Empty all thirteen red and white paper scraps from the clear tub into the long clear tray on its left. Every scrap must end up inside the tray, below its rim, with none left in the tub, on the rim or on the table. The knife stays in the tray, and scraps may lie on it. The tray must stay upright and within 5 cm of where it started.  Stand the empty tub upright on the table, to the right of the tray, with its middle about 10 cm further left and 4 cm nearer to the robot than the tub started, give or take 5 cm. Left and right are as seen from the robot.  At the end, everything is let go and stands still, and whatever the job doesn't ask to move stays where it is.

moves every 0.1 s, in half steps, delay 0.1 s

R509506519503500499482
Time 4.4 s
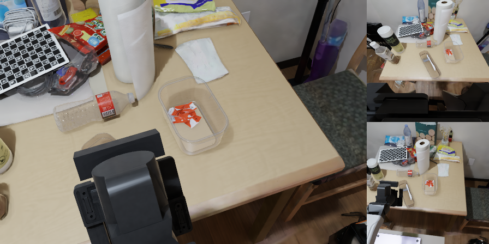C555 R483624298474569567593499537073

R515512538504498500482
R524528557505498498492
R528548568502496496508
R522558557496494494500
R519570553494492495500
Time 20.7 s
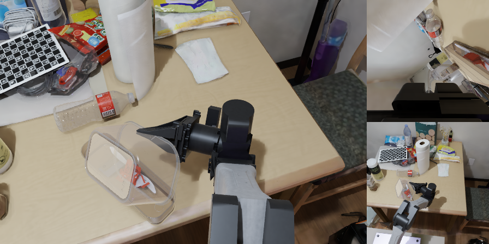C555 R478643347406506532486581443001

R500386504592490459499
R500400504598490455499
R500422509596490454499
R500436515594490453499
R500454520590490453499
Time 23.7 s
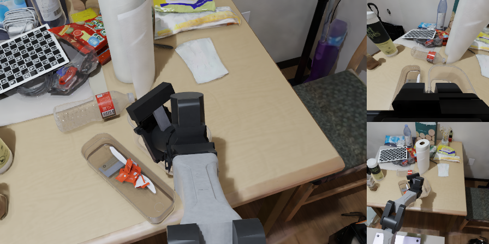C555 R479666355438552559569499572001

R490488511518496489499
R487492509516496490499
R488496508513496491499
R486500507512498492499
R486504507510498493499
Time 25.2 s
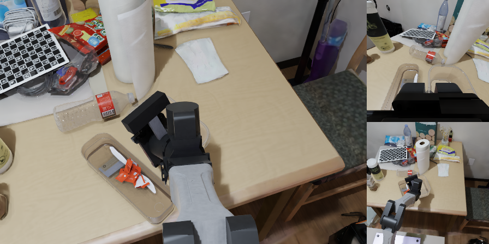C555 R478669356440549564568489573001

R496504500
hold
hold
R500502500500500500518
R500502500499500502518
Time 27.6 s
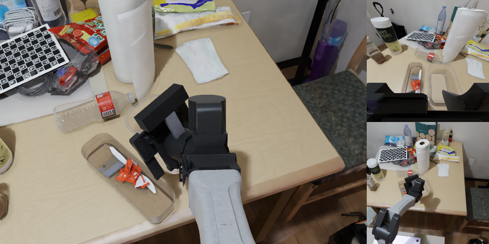C555 R487652345440551561567491573074

R527448484509498500500
R525452483507498499500
R525452485510500498500
R524450487510500498500
R521450488510500498500
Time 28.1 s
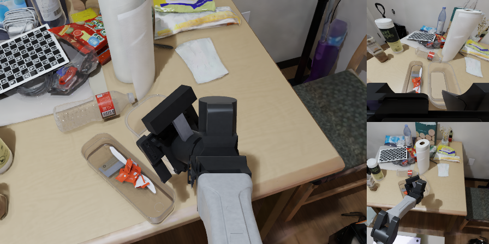C555 R490651342440552561567491574073

R519452491509500500500
R516456494511500501500
R515458496509500500500
R513458495509500500500
R514458498510500498500
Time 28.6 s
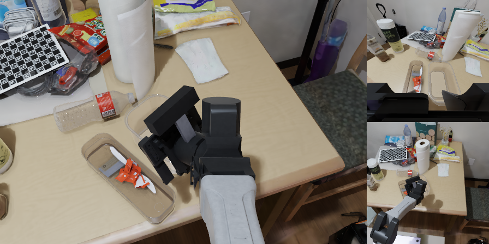C555 R491650341439552561567491574073

R511462501510500498500
R506476501507500499500
R502490501
hold
hold
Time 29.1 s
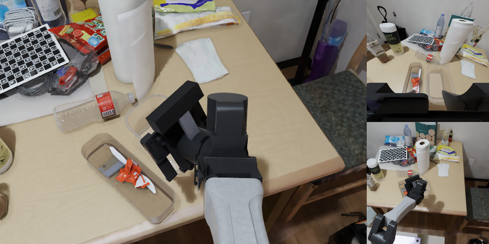C555 R492644341440549563566487574073

hold
hold
hold
hold
hold
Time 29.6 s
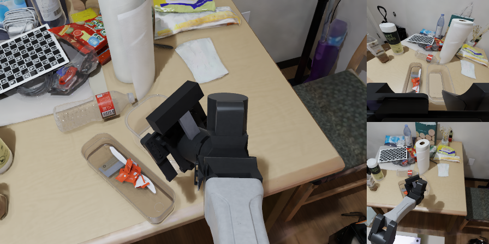C555 R492644341440549563566487574073

hold
hold
hold
hold
hold
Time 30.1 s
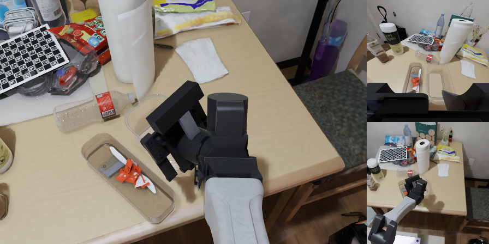C555 R492644341440549563566487574073

done
